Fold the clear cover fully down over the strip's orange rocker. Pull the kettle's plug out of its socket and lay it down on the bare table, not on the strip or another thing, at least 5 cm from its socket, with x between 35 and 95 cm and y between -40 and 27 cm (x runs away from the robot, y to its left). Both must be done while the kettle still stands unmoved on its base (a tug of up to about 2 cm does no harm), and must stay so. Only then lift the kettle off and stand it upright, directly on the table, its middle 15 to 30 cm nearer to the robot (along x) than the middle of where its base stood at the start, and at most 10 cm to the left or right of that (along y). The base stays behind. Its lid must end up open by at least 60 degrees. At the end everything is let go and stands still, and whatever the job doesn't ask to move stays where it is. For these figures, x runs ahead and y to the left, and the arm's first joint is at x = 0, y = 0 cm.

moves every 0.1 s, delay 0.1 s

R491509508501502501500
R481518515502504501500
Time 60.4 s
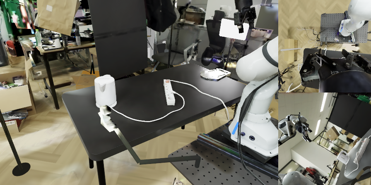C529 R637547503527594480418512443088e636485400

R472526523503506502500
R467531527504507502500
R465532529504508502500
R465531529504508502500
R465530528504508502500
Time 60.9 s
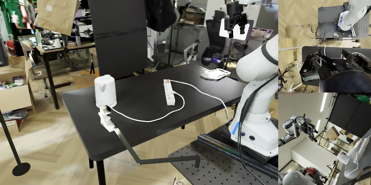C529 R628556510524595482415511448088e634483405

R465530528504508502500
R466530528504509502500
R466530528504509502500
R466530529504509502500
R465530529503508502500
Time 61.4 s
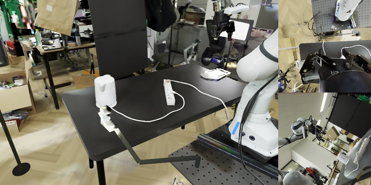C529 R617567519520597485411511456088e630481415

R465530529503508502500
R465530529504509502500
R465529530504509503500
R465528531504509503500
R465527532504509502500
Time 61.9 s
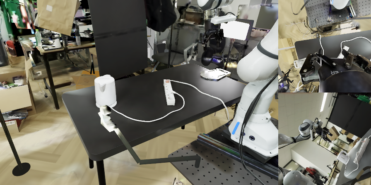C529 R605579528515598488407510465088e625480425

R465527533504508502500
R464527533503508502500
R463528533503508502500
R463528534503509502500
R463529534504509502500
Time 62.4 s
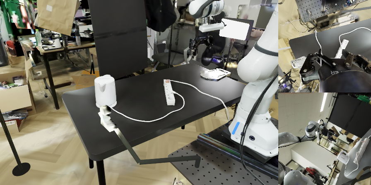C529 R593590537512599491404509473088e620480436

R463529535504509503500
R464529534504509503500
R464529534503509503500
R464529534503508502500
R463529534504508502500
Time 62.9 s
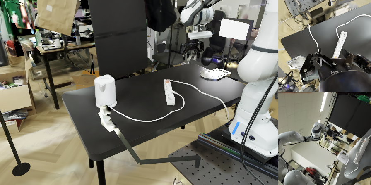C529 R582601547508600495402507482088e613483448

R462530535504508502500
R462530534504509503500
R462530535503509503500
R463530535504509503500
R463530535504508503500
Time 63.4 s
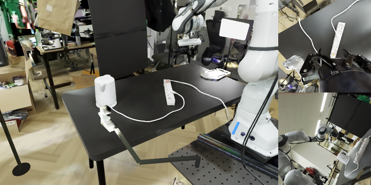C529 R570612556505600499401505490088e606488459

R464529533504508503500
R471522527503507502500
R475518524502506502500
R478514522502505502500
R479512521502505502500
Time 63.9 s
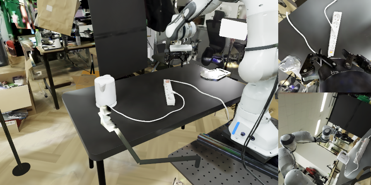C529 R561621564503600502400503497088e599495468

R480511519502505502500
R482510516502504502500
R484509514502504502500
R485508513502504502500
R486507513501504502500
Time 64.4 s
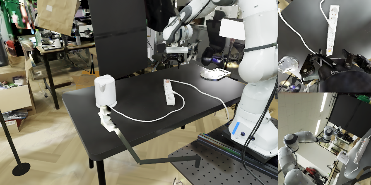C529 R557625568502600504400502500088e596499472

R486506512501503502500
R487506512501503502500
R489504510501503502500
R491503509501502501500
R492501507
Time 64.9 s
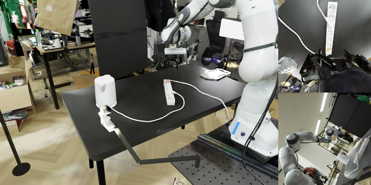C529 R555627570501600504400501502088e595500474

R492500507
R493500506
R493500506
R495501505
R496501503
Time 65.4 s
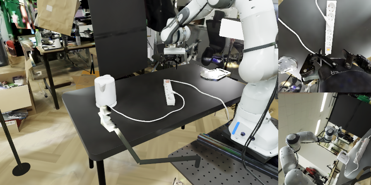C529 R553627571501600505400501503088e595501474

R498501502
hold
hold
hold
hold
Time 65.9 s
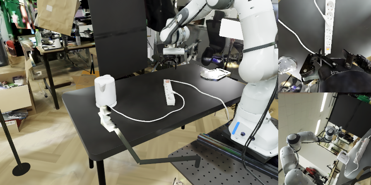C529 R552627572501600505400501503088e594502475

hold
R501514498499500501460
R502529498497500501460
R503543497496500500460
R503539499497499500460
R502541502497499500460
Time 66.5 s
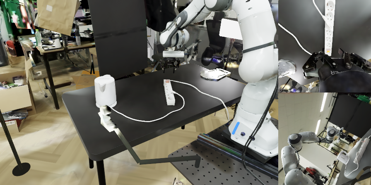C529 R553634571501600502400501505060e593505477

R501541504498499501460
R501533505498498501460
R501533507499498501466
R501533509499497501477
R501524517500497501487
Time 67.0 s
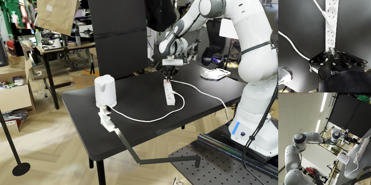C529 R553648570502600500400502506008e590512483

R501516525500497501500
R501508530500497502500
R501504529500497502500
R501502523499497501500
R501503518498497500500
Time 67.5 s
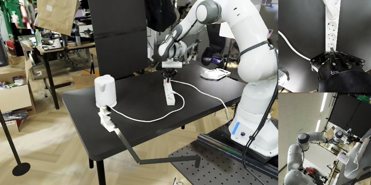C529 R554653578501600502400501507000e590519488

R500504514498497500500
R501505512498497500500
R502505510498497500500
R503506508498497500500
R503507506497496500500
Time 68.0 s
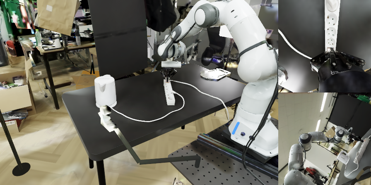C529 R553654583501600502400500507000e589523490

R503508505497496500500
R502506503498497500500
R502504502498497501500
R502503500498497500500
R502503499498497500500
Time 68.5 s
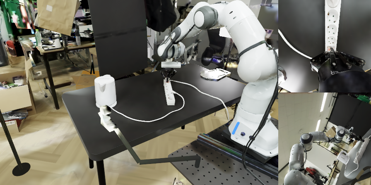C529 R553656585501600502400501507000e589525492

R502503499498497500500
R502503499498497500500
R502503499498497500500
R502503499
R502503499
R502503499
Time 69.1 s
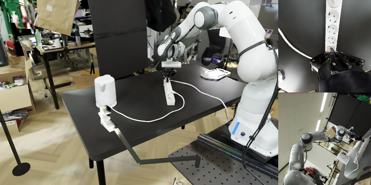C529 R553656585500600500400500504000e590525492

R502503499
R502503499
R502503499
R502485492
R502467485500499500500
R502464472500491500514
R501462459500484500511
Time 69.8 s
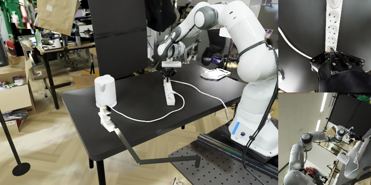C529 R553655584500600500400500502001e590524491

R501466447500479500518
R502472441501477500508
R504477453502482499507
R506479452503481499510
R506480452504480500510
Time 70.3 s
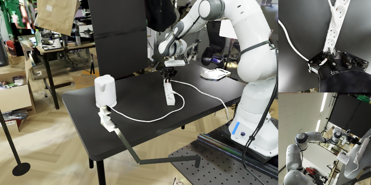C529 R552650570500600496402499479021e592514486

R505481460504483500508
R505480459504483500509
R506479461504483500509
R506480462504484500509
R506481471504488500500
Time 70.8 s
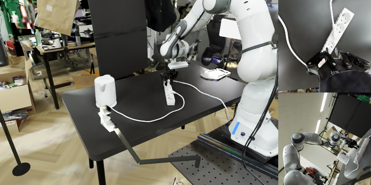C529 R552649557500600496409499459038e593507481

R506482474504490500510
R506482478505491500510
R505483479505491500508
R505483480504492500500
R505484482504493500500
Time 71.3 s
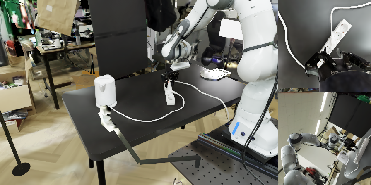C529 R552648550501600496414499449050e595503477

R505484484504493501500
R505484485504493501500
R505484485504494501500
R505484488504495500500
R504485491505496500500
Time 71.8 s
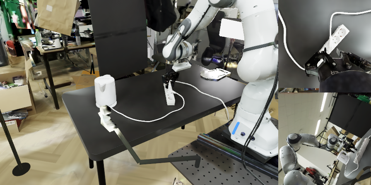C529 R552648545500600496418498443050e596502475

R504485493505498500500
R504486495504498500500
R504486495504499500500
R504486496504499500500
R503487495504499500500
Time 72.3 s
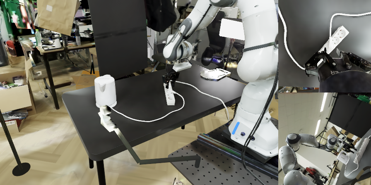C529 R553647545500600497419499441050e596500474

R503490495
R502494496
R501498497
hold
R498503501
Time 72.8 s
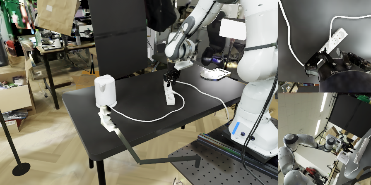C529 R554643543500600500420500440050e598497471

R498504502
R498503502
R498503502
R498503502
R498503502
R498503503
R498503503
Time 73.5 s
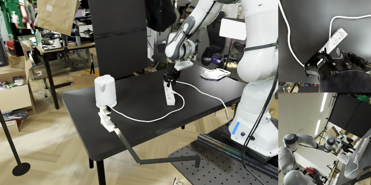C529 R554644543500600500420501440050e598497471

R498502503
R498501503
R499500503
hold
hold
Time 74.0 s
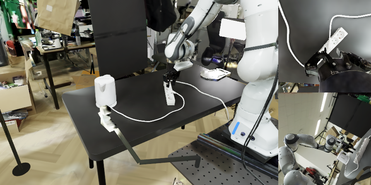C529 R553644543500600500420500440050e597498472

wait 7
R502508499
R502515499
R501518499
R500519501
R498517503
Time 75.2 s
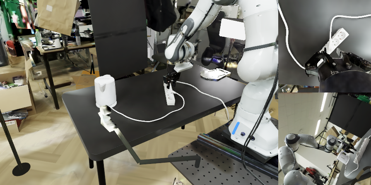C529 R554647543501600499420500440050e597499473

R497514504
R497512504
R497509504
R497508504
R498509503
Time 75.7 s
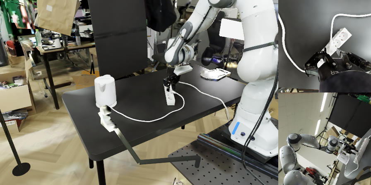C529 R554652543501600499420500440050e595502476

R498510503
R498508503
R497505503
R497502504
R497501504
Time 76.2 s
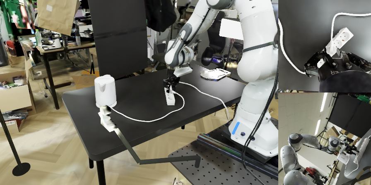C529 R554655543501600499420500440050e595503477

R498500503
R498501503
R498501502
hold
hold
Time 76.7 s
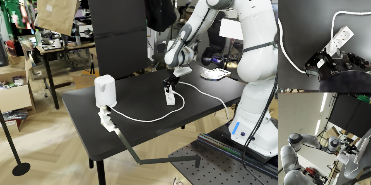C529 R554655543501600500420500440050e594503477

hold
hold
hold
R501500500500500500460
R500500500500500500460
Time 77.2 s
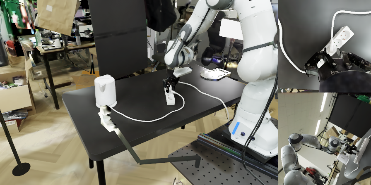C529 R553655543501600500420501440049e594504477

R500500500500500500460
R500500500499500500463
R500500500499500500474
R500500500499500500484
R500500499499500500486
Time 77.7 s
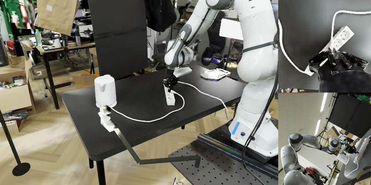C529 R553655544501600500420501440015e594504477

R500500499499500500486
R500500499499500500486
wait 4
R500499499497500501490
R500498499494500501490
R500497499491500501490
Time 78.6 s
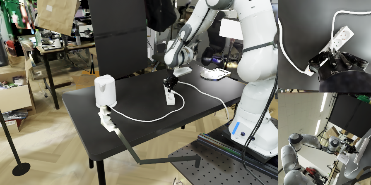C529 R554655544501600499420500441014e594504477

R500495499490499501490
R498494499491499502490
R497493499492499502490
R496490498496499502490
R496488498500498502490
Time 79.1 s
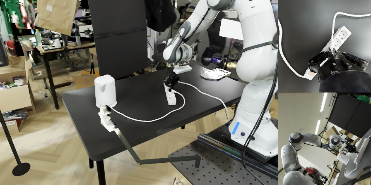C529 R555654543501599489419494442014e597505479

R496483497506498501490
R496477496510498501490
R497469496511498501490
R501464493511499500490
R504464493509500500490
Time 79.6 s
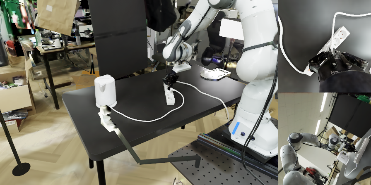C529 R552650544500600493420496441014e597503478

R506467493507500499490
R507476493505500499490
R507485493504500499490
R507491492503500499490
R507494493503500499490
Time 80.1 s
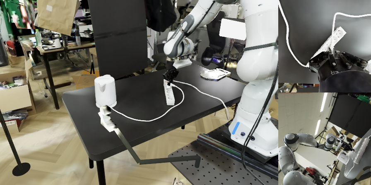C529 R552642544499600497420498440014e598498472

R506494494503500499490
R506494494503500499490
R504494495
R503495496
R501496498
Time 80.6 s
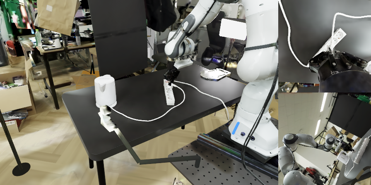C529 R553641543500600499420500440014e599497470

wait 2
R500502502
R500503502
R499502502
R499502501
R499502501
R499502501
R499502501
R499502501
R514502500
R528502498
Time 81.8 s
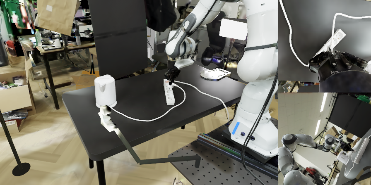C529 R554640542500600500420500440014e599495469

R541501496
R550501494
R553498492
R546496491
R538503490
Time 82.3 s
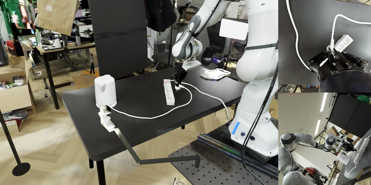C529 R568643542501600500419501442014e603495469

R530509490
R522510491
R513514494
R507516497
R504518499
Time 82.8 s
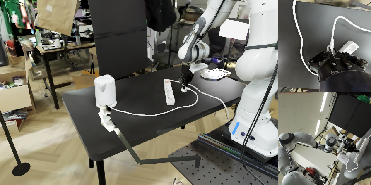C529 R577647540501600500419501442014e605494470

R503518500
R503516500
R503513501
R502509502
R502508503
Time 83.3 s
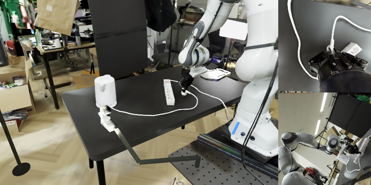C529 R577653539501600500419501442014e604497473

R502508504
R502509504
R502508505
R501506505
R501503505
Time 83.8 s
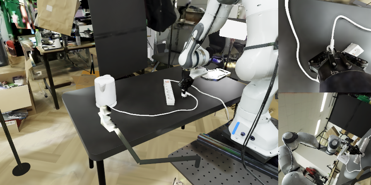C529 R578655538501600500419500442014e604498475

R501502505
R501501505
R501501505
R501501505
R501501503
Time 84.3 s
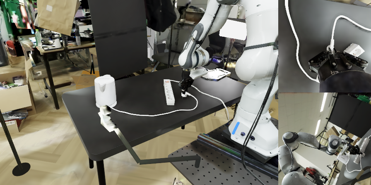C529 R578656539501600500420501441014e604499475

hold
hold
hold
hold
hold
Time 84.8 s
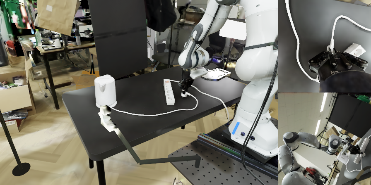C529 R578656540500600500420500440014e604499476

R499499499500501500530
R499499499500500500530
R499499499500500500530
R499499499500500500521
R499499499500500500511
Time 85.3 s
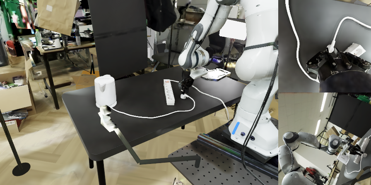C529 R578656540500600500420500440038e604499476

hold
hold
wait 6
R491478500501497503500
R483457501502494505500
R470445503503490508500
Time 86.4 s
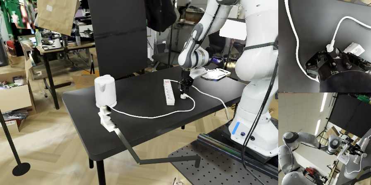C529 R576654540499600501421500439044e604498475

R464440501504488509500
R460453499504487510500
R460469496504487509500
R462483495503488509500
R461492497503488508500
